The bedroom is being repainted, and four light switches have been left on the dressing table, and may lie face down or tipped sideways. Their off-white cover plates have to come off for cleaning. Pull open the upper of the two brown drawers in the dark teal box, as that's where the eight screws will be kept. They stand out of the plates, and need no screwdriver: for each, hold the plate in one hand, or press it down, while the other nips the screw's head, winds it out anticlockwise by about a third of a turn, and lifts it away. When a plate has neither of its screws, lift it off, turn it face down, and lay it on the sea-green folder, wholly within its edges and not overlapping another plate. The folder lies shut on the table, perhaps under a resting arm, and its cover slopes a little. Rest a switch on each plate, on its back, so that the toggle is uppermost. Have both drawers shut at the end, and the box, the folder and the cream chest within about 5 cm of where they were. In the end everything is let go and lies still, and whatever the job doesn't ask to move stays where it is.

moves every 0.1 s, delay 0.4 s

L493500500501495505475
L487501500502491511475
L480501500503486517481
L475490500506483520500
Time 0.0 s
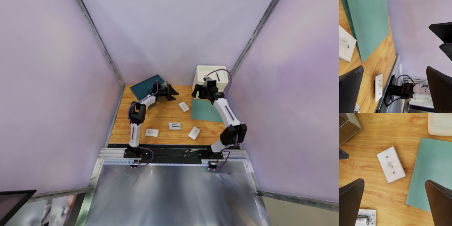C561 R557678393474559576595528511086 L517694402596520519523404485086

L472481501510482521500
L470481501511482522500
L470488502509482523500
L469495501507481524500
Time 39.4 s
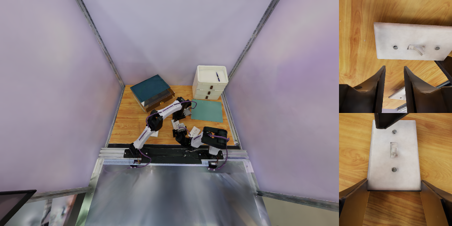C561 R517734340476532591597499526069 L511728356494600495532497405023

L504488505503500496500
L504488505504500496500
L504489505504500496500
L504489505503500496500
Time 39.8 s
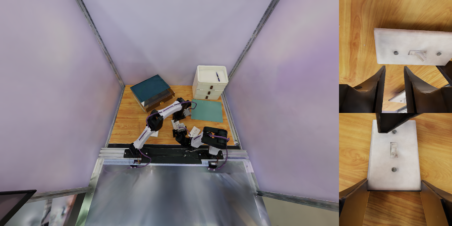C561 R517734340476533591597499526069 L511729356494600495532497405023

L502490503502500497500
L501494501
L500498501
hold
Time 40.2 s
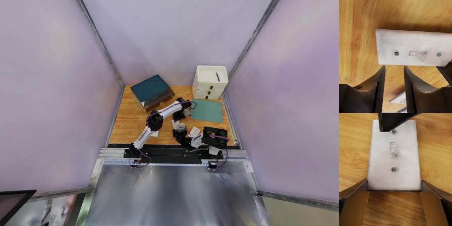C561 R517734340476533591597499526069 L512728357497600497532498405023

hold
L502505499
L505509498
L505509498
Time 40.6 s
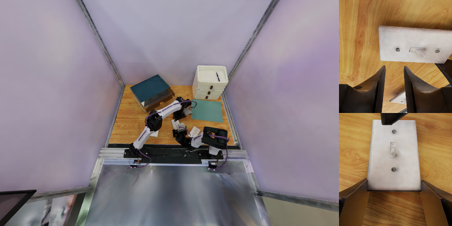C561 R517734340476533591597499526069 L512726357498600498532499405023

L504509498
L502509499
L501509498
L501509498
L501513498
L500516498
L500517497
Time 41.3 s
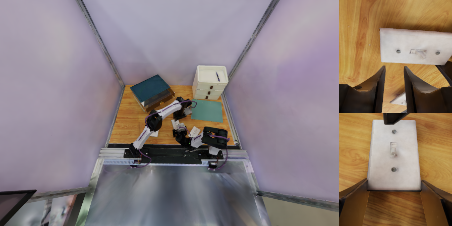C561 R517734340476533591597499526069 L513726358499600499532499405023

L499517497
L500515497
L500514497
L499512497
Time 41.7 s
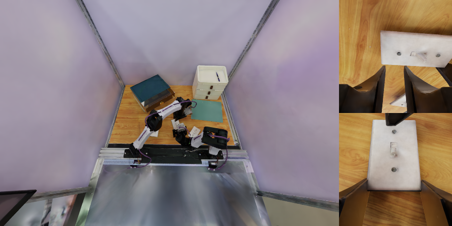C561 R517734340476533591597499526069 L513728358499600499532499405023

L500510497
L499509497
L499508497
L499508497
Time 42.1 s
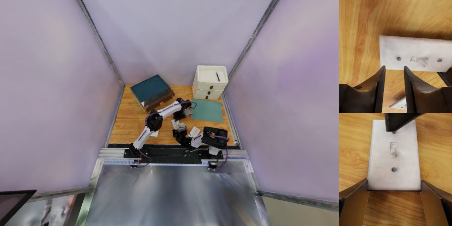C561 R517734340476533591597499526069 L513729358499600499532500405023

L499509497
L499510497
L499511497
L499511498
L500509499
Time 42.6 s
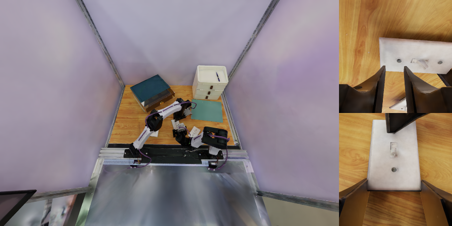C561 R517734340476533591597499526069 L513730358499600499533499405023

L501506500
L501504500
L500504500
L500504500
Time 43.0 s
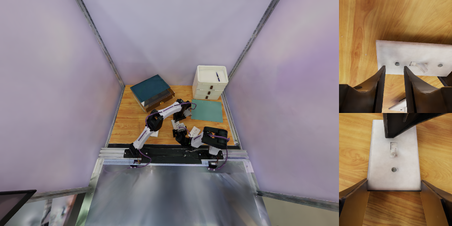C561 R517734340476533591597499526069 L513732357498600498532499405023

L500504499
L500504500
L500503500
L500503500
L500503500
L500503500
L500503500
L500503500
L500502500
L500502500
L500502500
L500502500
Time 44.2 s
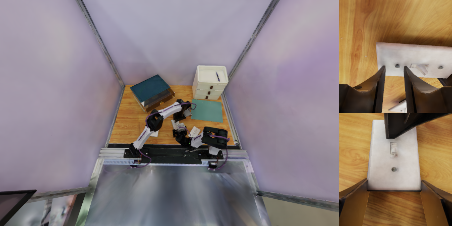C561 R517734340476533591596499526069 L513732357498600498533499405023

L500502500500500500477
L500502500500500500477
L500502501501500500486
L499502503
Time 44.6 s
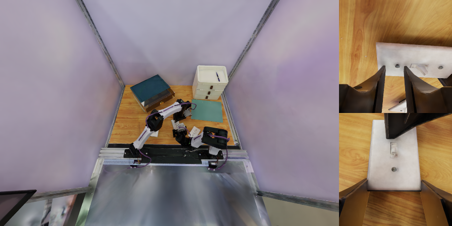C561 R517734340476533591596499526069 L513732357498600498533499405023

L499502503
L500502502
L500502501500492500496
L500502501500483500496
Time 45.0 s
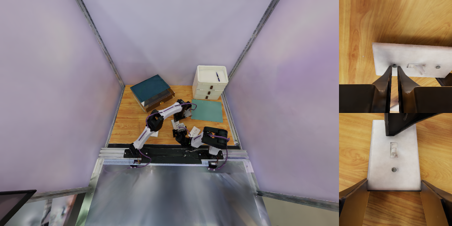C561 R517734340476533591596499526069 L513732356498600498532499405005

L500502501500476500496
L500501502500471499496
L500501502500469499496
L500501501500467499496
L500501501500467500496
L500501501500467500496
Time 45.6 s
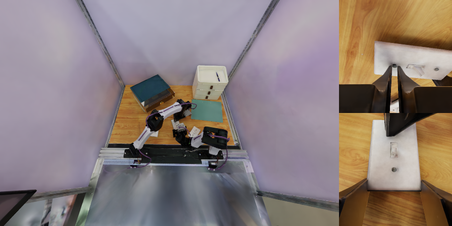C561 R517734340476533591596499526069 L513732356498600499546500411005

L500500501500467500496
L499501500499467500496
L499500501499466499496
L499501500499466499496
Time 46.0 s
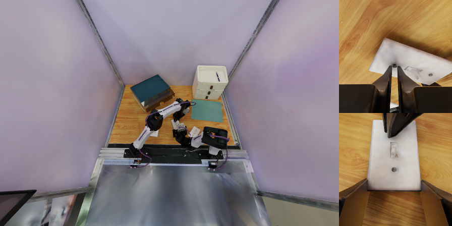C561 R517734340476533591596499526069 L513732357498600499566500425005

L499500501500466499496
L499500500500467500496
L499500500500467500496
L499500500500467500496
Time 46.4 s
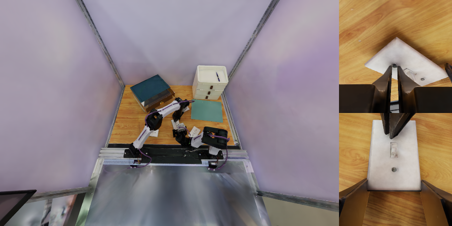C561 R517734340476533591596499526069 L513732357498600498586500450005

L498500500500467500496
L498500500500467500496
L498500500500467500496
L498500500500467500496
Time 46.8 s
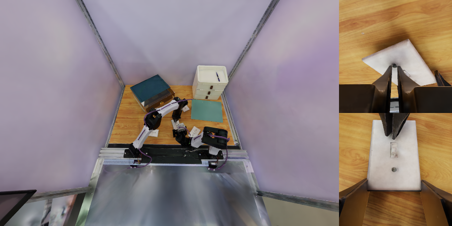C561 R517734340476533591596499526069 L513732357499600497596500473005

L498500500500466501496
L498500499500466501496
L497501499500466501496
L497501499500466501496
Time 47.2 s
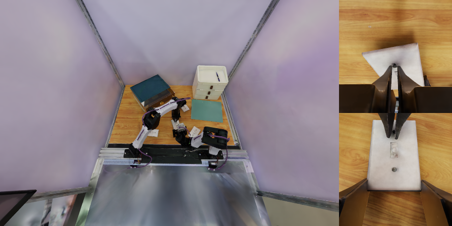C561 R517734340476533591596499526069 L513732357500600498600500501005

L497501499500466501496
L497502498500466501496
L497502498500466501496
L497503498499466501496
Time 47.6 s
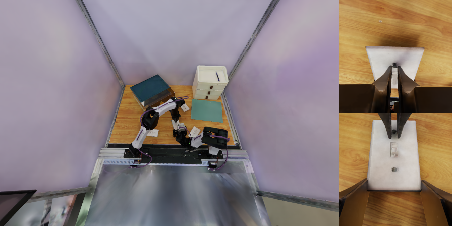C561 R517734340476532591597499526069 L513732357501600498595500530005

L497503498499467502496
L497503498499467502496
L496501498499475502496
L496499499500483502496
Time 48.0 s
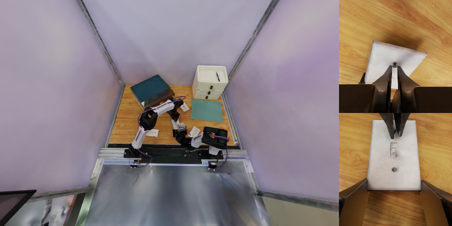C561 R517734340476532591597499526069 L513732357502600499583499556005

L496495499500490502496
L496492499500494502496
L496487500500496502496
L496482500500497501496
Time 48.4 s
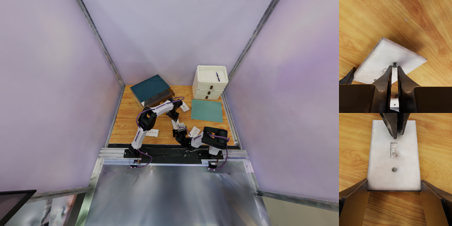C561 R517734340476532592597499526069 L513732357502600498565500576005

L496475499
L497468500
L497468499
L497472499
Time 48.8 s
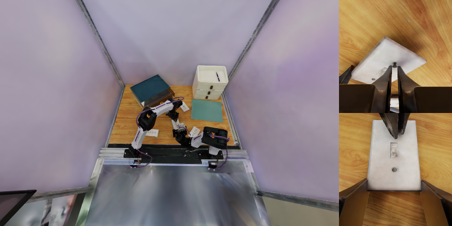C561 R517734340476532592597499526069 L513732357501600498562501579005

L497477499
L497479499
L497479499
L497480499
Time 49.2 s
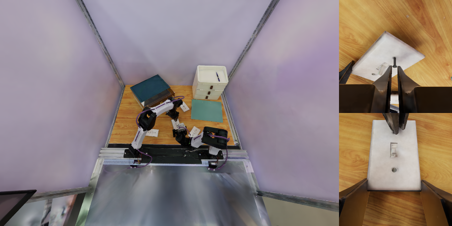C561 R517733340476532592597499526069 L513729357501600498561501579005

L497481499
L497484499
L498487499
L499488500
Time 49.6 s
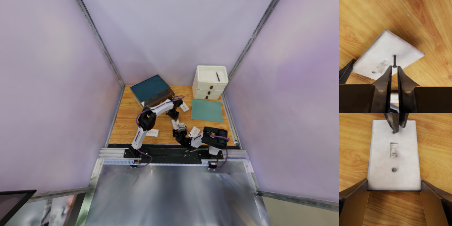C561 R517733340476532592597499526069 L513728357500600497561502579005

L500489501
L501493502
L501498502
L501502502
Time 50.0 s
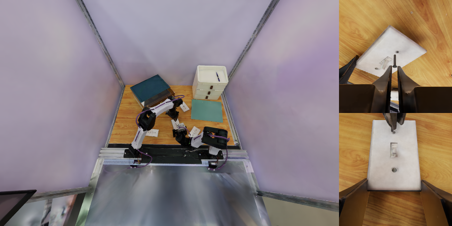C561 R517733340476532591597499526069 L512726356499600496560503580005

L501503501
L501503501
L501503501
L501503501
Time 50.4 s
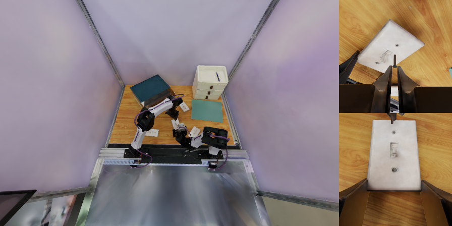C561 R517733340476532591597499526069 L512723356501600498560501580005

L501503501
L501503501
L500503501
L500503500
L500504500
L500504499
L499495499501506501496
L499487499502511501496
L494475504504518501496
L488468506505524501496
L479467508505529503496
L473468509505531504496
L467468513506532504496
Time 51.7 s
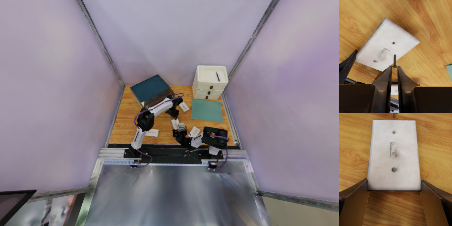C561 R517734340476532591597499526069 L513719358503600502564497577005

L464469515506532503496
L464469515507533503496
L465466515507533502496
L467462516508534501496
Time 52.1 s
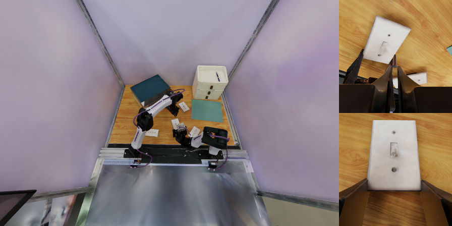C561 R517734340476532591597499526069 L510710362504600508581492558005

L467460516509534501496
L467462515508534501496
L467465514507534501496
L469468513509533500496
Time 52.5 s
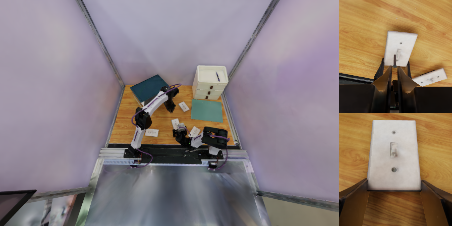C561 R517734340476532591597499526069 L502704367504599511593492537005

L473474512510531499496
L475481511511531499496
L478475513515530496496
L477468518516532495496
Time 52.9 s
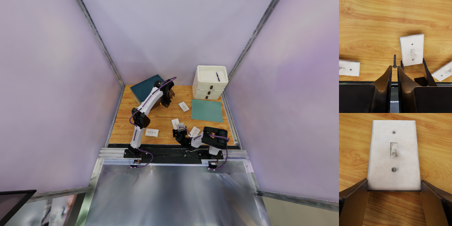C561 R517734340476532591597499526069 L492690375510597522599489505005

L477465523516532495496
L476470527514534497496
L475475527513535499496
L474489525509535502496
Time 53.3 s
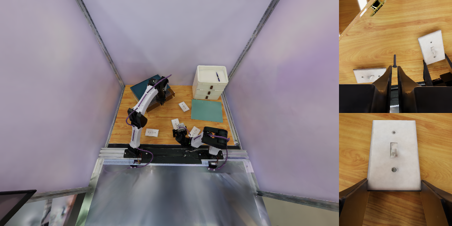C561 R517734340476532591597499526069 L482687378514596525598491480005

L473502523506536504496
L476515520505536504496
L478523518506536503496
L487527512503533501496
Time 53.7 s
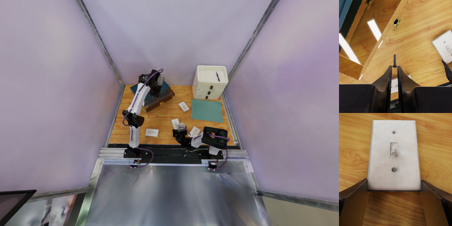C561 R517734340476532591597499526069 L473676387523590536589496455005

L496518513505531498496
L504509513505524496496
L507514510501518496496
L507529507499512497496
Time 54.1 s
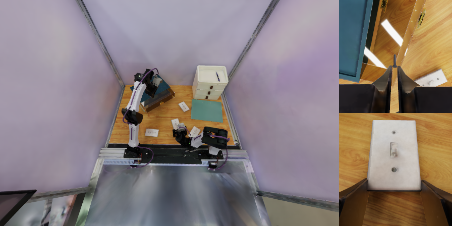C561 R517734340476532591597499526069 L464685391524593527576500435005

L506540506499508496496
L505536505500505496496
L506522507505504494496
L508504513510503493496
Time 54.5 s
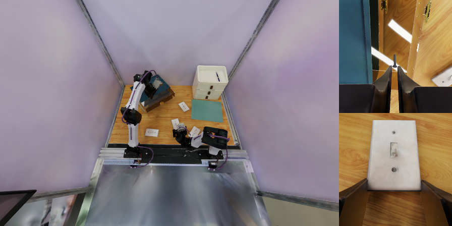C561 R517734340476532591597499526069 L462689393528593523561501421005

L507501511510503493496
L507498509508503493496
L506501507507503493496
L506500505506503494496
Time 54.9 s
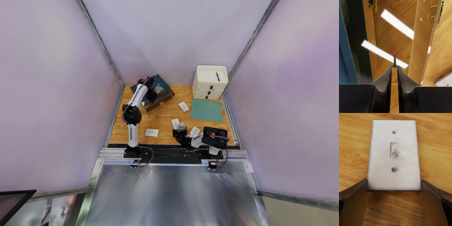C561 R517734340476532591597499526069 L461705392526596514559496420005

L506500504505503494496
L506498504505503494496
L506495504505503494496
L505497502505503494496
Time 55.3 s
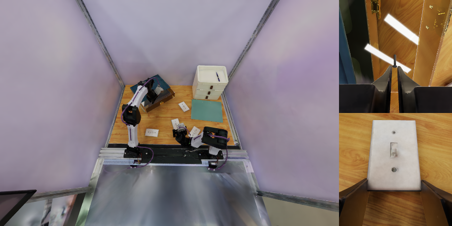C561 R517734340476532591597499526069 L462709393527595517559498419005

L505497502505503494496
L505497502505503494496
L505493503505503494496
L505492503504503494496
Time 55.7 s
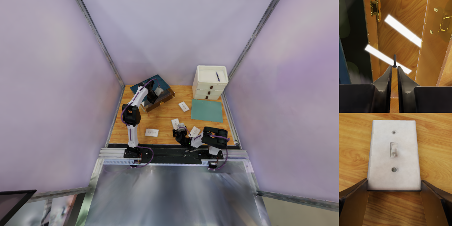C561 R517734340476532591597499526069 L462711394527595518559499419005

L505492502504503494514
L505492501503502494511
L505492501503502494509
L505491501503502495500
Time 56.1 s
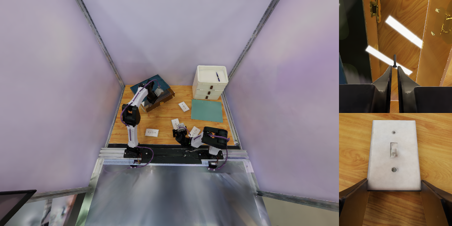C561 R517734340476532591597499526069 L462712394527594519559499419005

L504492500503502496500
L503495500502501498500
hold
L500502500
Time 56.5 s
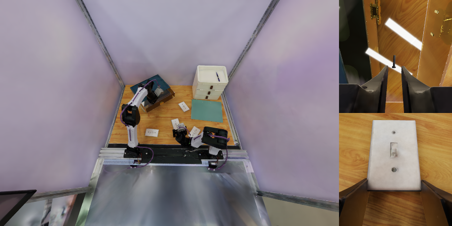C561 R517734340476532591597499526069 L462712394529594520558499419016

L500503500
L499503500
L499503500
L499503500
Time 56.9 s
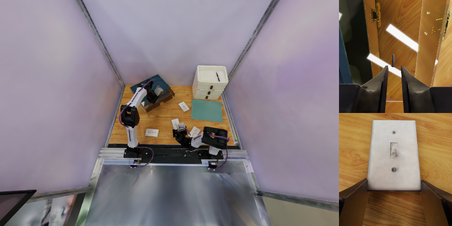C561 R517734340476532591597499526069 L463709394533592522557499418016

L499503500
L499503500
L499503500
L500503500
L500503500
L499495500
L499486500
L499470500499500501500
L500457500498501502500
L499455498497501503500
L498461491494501505500
L497470484496502505500
L497473481500502505500
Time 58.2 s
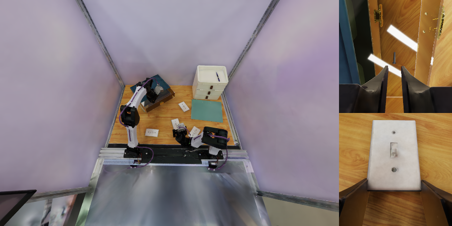C561 R517734340476532591597499526069 L464701396533591525557501418016

L499479479502502504500
L503474484507502502500
L513466480509502501500
L521461478511502501500
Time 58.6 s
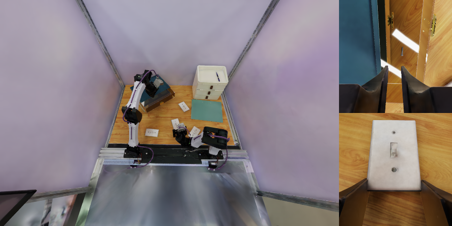C561 R517734340476532591597499526069 L464689398533590527557504418016

L530471475508501502500
L534487471503500503500
L531499471499499503500
L528508473494498506500
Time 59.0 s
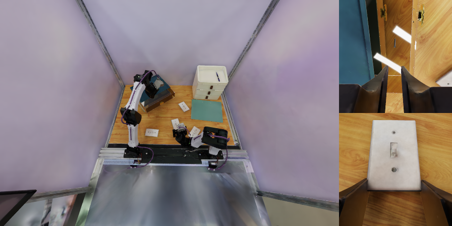C561 R517734340476532591597499526069 L466683392532590528555507417016

L526511474490497508500
L517507481492497507500
L517516479493497507500
L515525475494497506500
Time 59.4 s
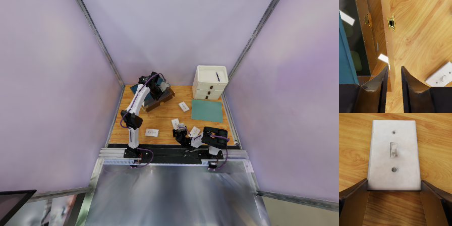C561 R517734340476532591597499526069 L476682383531591526551508414016

L512521478497497505500
L517514480496498507500
L521506484494498508500
L523512482494498509500
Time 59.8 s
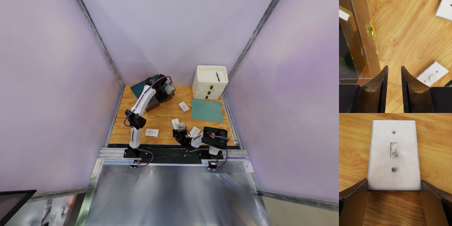C561 R517734340476532591597499526069 L484687376524595517550503413016

L523528475492499511500
L518538467491499512500
L518536469494499510500
L522533475497498507500
